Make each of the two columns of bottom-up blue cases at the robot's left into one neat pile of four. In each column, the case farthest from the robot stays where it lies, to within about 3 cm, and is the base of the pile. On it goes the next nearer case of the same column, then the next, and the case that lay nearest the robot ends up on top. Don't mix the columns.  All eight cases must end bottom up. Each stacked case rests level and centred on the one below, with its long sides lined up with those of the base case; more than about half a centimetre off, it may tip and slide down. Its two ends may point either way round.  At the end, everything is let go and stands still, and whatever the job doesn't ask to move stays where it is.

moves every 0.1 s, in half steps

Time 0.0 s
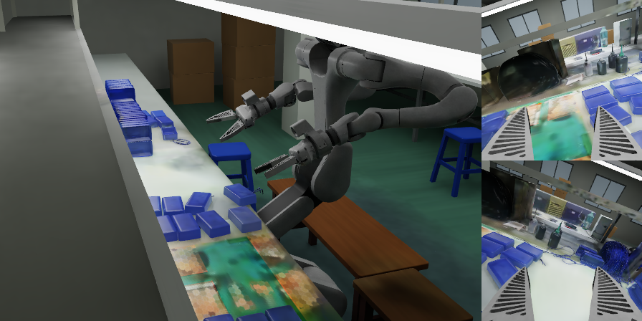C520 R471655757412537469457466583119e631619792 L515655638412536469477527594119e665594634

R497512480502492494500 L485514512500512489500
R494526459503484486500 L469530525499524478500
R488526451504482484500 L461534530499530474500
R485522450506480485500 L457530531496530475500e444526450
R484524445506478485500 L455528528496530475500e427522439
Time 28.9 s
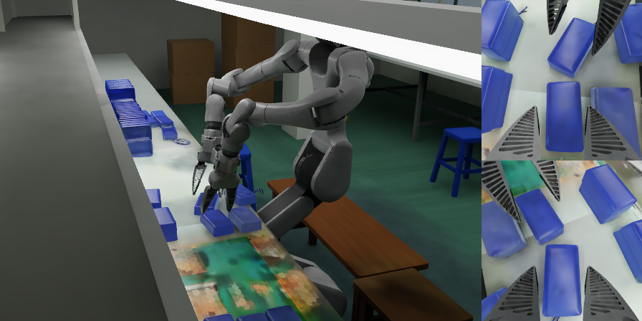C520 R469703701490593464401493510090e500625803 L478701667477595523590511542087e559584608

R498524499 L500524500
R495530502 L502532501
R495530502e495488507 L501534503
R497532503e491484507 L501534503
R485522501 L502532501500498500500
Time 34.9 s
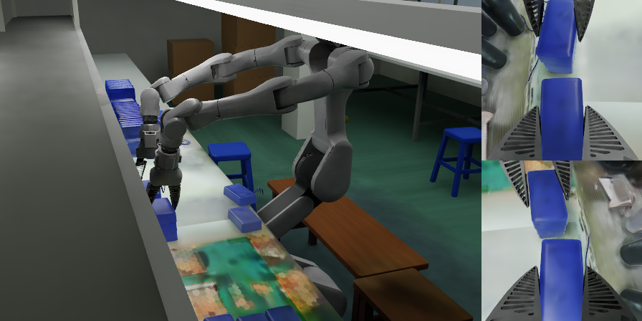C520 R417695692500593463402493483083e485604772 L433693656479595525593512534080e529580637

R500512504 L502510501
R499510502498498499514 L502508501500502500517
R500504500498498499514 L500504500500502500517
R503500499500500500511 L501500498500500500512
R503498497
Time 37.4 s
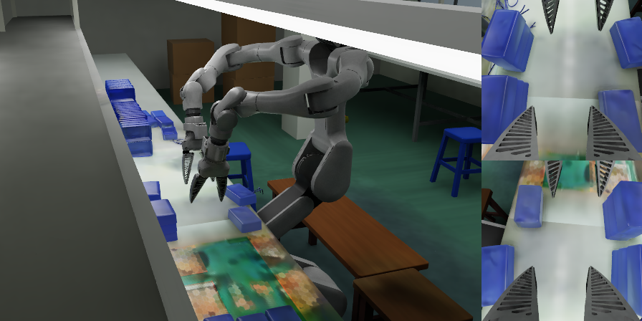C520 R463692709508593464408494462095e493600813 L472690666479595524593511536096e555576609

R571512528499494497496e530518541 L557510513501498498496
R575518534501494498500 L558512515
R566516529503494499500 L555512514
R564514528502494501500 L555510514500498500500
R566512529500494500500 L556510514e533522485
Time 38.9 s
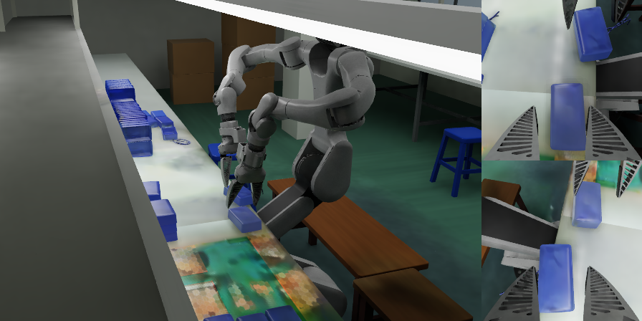C520 R498700723514593465412495452091e507604830 L501699674480595524592510539092e570583603

R511508504 L510508502
R511506504500498500500 L506506502
R510506502 L506506502
R510508502 L506508502e496494500
R510508502 L506508502e496492500
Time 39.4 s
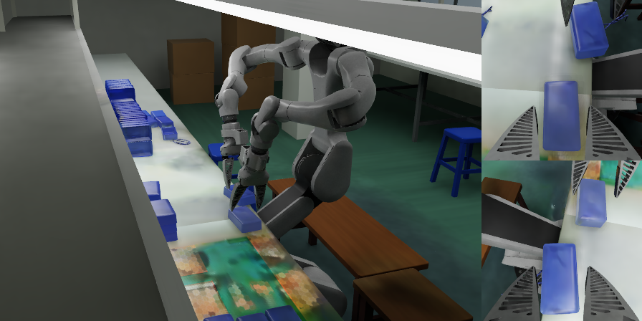C520 R500702724514593466413495452091e508604831 L504701674480595524592509539092e571583603

R508504501 L496498500
R506502500 L496496500
L497498501
L497498503
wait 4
R501516498 L500518500
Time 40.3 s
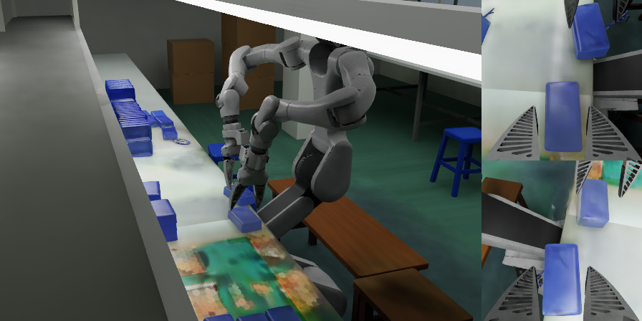C520 R500703724514593466413495451091e509605831 L503701675480595524592510539092e570583603

R501534498 L500538500
R503544499 L500548500
R503544497501498498500 L500550500
R501526496 L500532500
R500510496 L500514500
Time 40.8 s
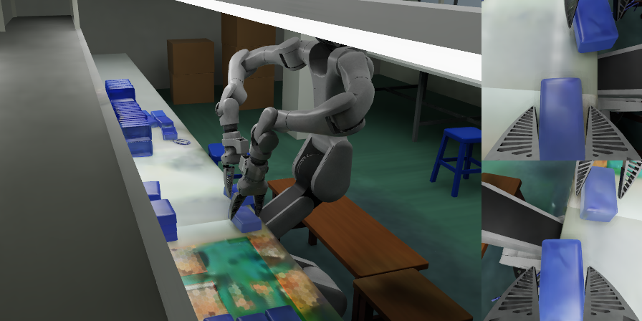C520 R500711724514593466413495451091e509607830 L503710675480595524592510539092e569587604

R501502498500500500483 L498502499500498500482
R501502498500500500483 L498502499500498500482
R501500498500500500492 L500500500500500500493
R500500500500500500493 L501500498498500499493
R500500500500500500493 L501500498498500499493
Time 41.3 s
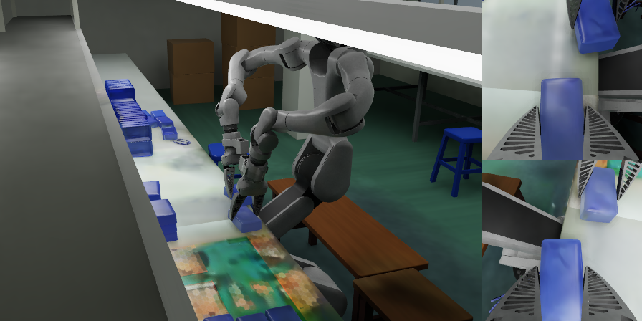C520 R500711723514593466413495451082e508607829 L503711675480595524591510539081e568587604

R491476501 L494476493
R482452502 L490452488
R461432496500506500490 L468432482
R449424494500512500490 L455424477499502502490
R438422490499516502490 L442422472
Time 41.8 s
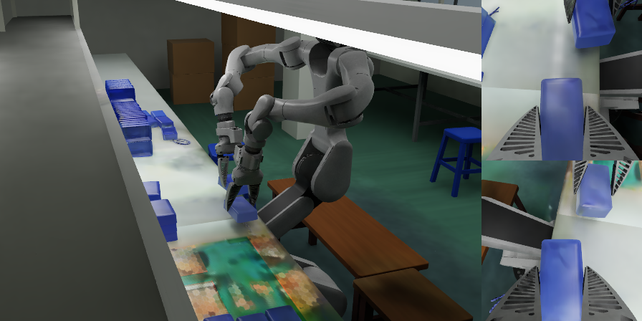C520 R493698722513593465411495455082e506603829 L498698671481595524592509538081e568580603

R435426487499516502490 L433422473499504502504
R431426485500518500490e475490480 L429420474
R432424483500518500490e473492475 L428420476500504504490
R470464493501510498490 L452450485
R494490498 L478478496499502502504
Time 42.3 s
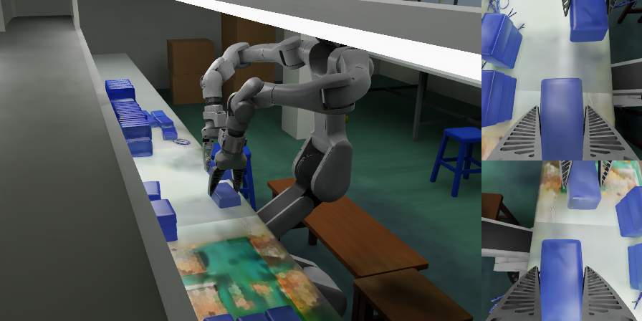C520 R479684719507593464406494466082e502600826 L485683666481595525593509536081e565572605

R503498499 L496494500
R503496499 Le503508499
R503496499 L500500500500500500490e505510498
R503498499 L504504501
L500500500500498500504
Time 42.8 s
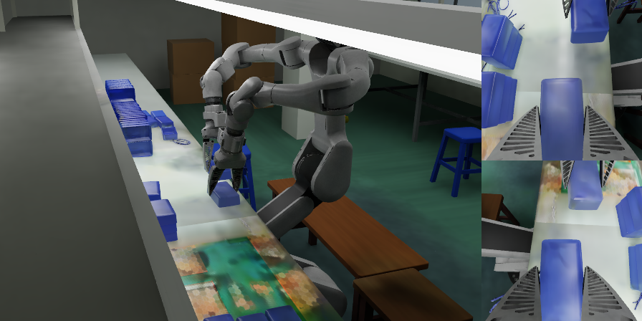C520 R479684719508593464406494466082e501600825 L485683666481595525593509536081e565572605

hold
hold
L500500500500500500490
R473500488501504498490 L476500495
R444500477 L452500491499502502504
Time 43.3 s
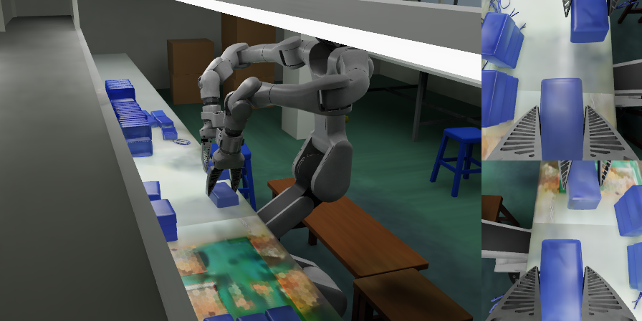C520 R476683718508593464406496467082e500601823 L482683665481595524593509536081e563573605

R447500476499504502490 L453498493
R446500474499504502490 L457500495
R438500471 L448500491500500500490
R444500473499502502490 L454500492
R444500473499502502490 L453500493500502500504
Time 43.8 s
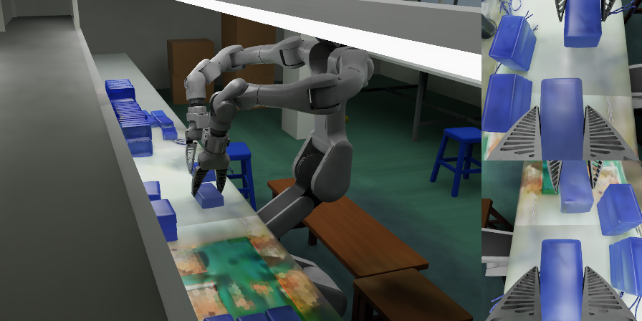C520 R463683712507593463404496471082e494602815 L470683663481595525593510536081e556572609

R436502472499504502490 L448502491
R440500472e483512460 L452500493
R442502472499502502490e482512455 L452500493500502500490
R441506470500504500490 L446502491
R444504473 L450500492500502500504e468510524
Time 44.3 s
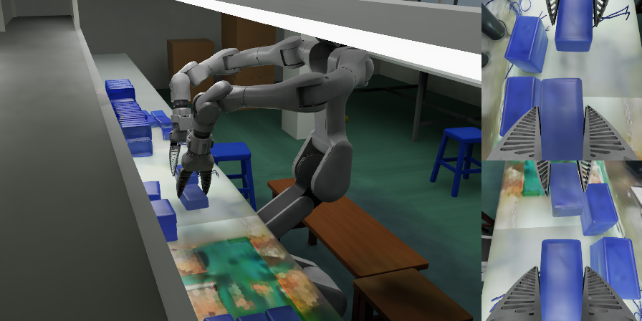C520 R448684706506593463403496475082e489604804 L458683660481595525593510535081e548573615

R440500472501502503490 L451500495e467510526
R433502469501504503490 L446504495
R438500471 L449502494499500502490
R438500471499502502490 L449502494
R436502470499504502490 L449502494500502500504
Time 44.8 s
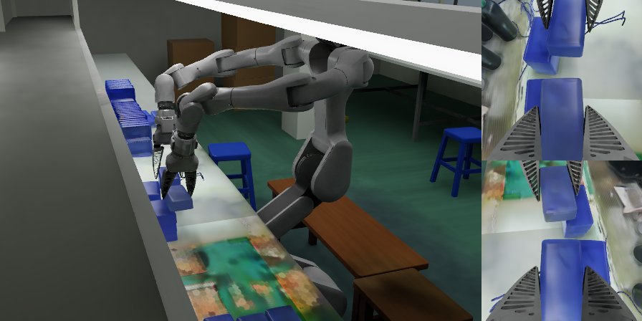C520 R432683699504593463402496479082e486603791 L445683658480595525593510535081e540574622

R442502472 L451502495
R464502482 L468504499
R469504484501502503490 L477508500500502500490
R468510488e495486466 L480510497
R470510489e495486466 L480512497500502500504e477496532
